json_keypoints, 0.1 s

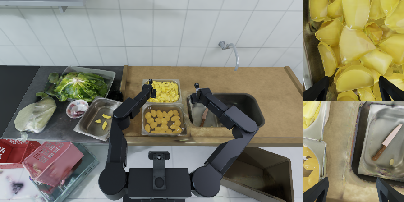R 557 -300 372, 26 5 -96, 15 -99 -1, 64. L 679 42 276, 32 -6 -95, -19 -98 0, 69. Camera -106 44 1352, 56 -2 -83, -1 -100 1
{"right": {"points": [525.8, -305.3, 487.4, 550.9, -258.2, 372.0, 563.7, -341.4, 371.6]}, "left": {"points": [641.0, 49.5, 389.9, 670.8, -1.9, 276.5, 687.9, 85.8, 276.4]}}

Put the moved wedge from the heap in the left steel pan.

{"right": {"points": [525.6, -305.4, 487.3, 550.8, -258.1, 371.9, 563.8, -341.5, 371.4]}, "left": {"points": [639.9, 48.5, 381.5, 668.7, -2.9, 267.8, 685.9, 84.7, 267.6]}}
